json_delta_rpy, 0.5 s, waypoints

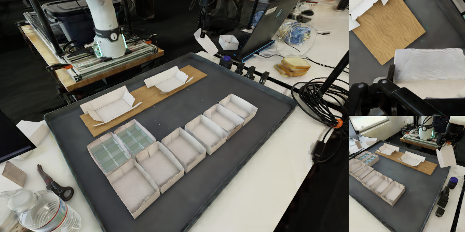R 373 293 161, -7 -15 -99, -78 62 -4, 84. Camera 919 -362 469, -52 47 -72, 66 75 1

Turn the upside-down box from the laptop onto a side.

{"arm": {"position": {"x": 154.3, "y": -172.2, "z": 8.1}, "rotation": {"roll": -30.5, "pitch": 23.0, "yaw": -4.5}, "grip": 0.50}}
